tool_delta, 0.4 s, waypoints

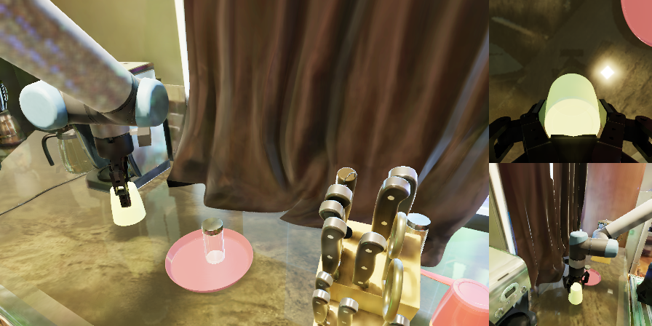R -293 350 591, -1 100 1, 29 1 -96, 60. Camera 460, -1 42 91, 100 3 0

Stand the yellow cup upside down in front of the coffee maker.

R409453536500500500460
